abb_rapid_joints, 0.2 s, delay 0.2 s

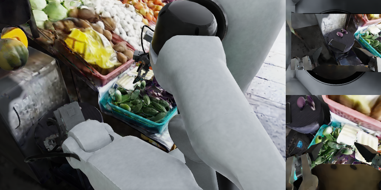R joints -4 30 -70 118 87 -22 36, 416 -126 20, 48 28 -83, 50 -87 0, 98. L joints 139 -49 -71 -136 -44 16 8, 294 340 138, 76 -21 -61, -27 -96 -1, 98. Camera -181 541 687, 48 -58 -66, -77 -63 0
T_ROB_R: MoveAbsJ [-3.8,30.2,-69.7,117.7,87.0,-22.4,36.2], vmax, fine, tool0;
T_ROB_R: g_MoveTo 98.1;
T_ROB_L: MoveAbsJ [138.9,-49.4,-71.1,-136.0,-44.0,15.7,8.4], vmax, fine, tool0;
T_ROB_L: g_MoveTo 98.1;

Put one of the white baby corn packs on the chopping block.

T_ROB_R: MoveAbsJ [-4.5,24.1,-70.1,117.1,85.4,-19.7,32.0], vmax, fine, tool0;
T_ROB_R: g_MoveTo 98.4;
T_ROB_L: g_MoveTo 98.4;
